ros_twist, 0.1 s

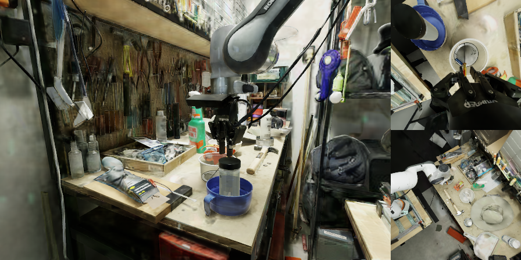R 503 -51 82, -1 -1 -100, 91 -42 -1, 29. Camera 312 492 260, 47 -86 -19, -88 -48 -2

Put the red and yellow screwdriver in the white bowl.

twist: {linear: {x: -0.002, y: 0.002, z: -0.025}, angular: {x: -0.04, y: 0.05, z: -0.05}}
gripper: {position: 0.028}
